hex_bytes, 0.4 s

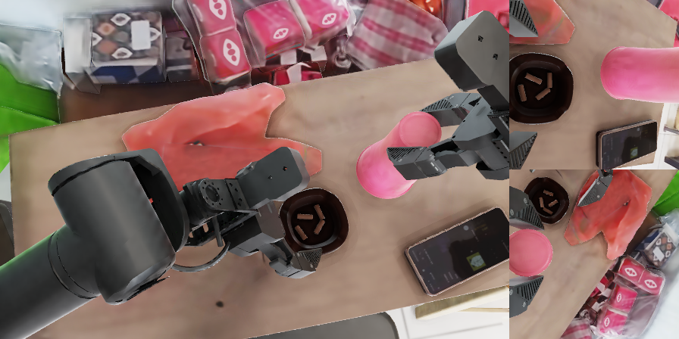R 194 582 213, -31 91 28, 65 -1 76, 58. L 73 729 142, 55 82 17, 36 -5 -93, 108. Camera 782, 0 96 28, 100 0 0

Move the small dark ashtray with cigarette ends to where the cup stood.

7FF7FA8038077FF8039B181384287281E78B8B9000
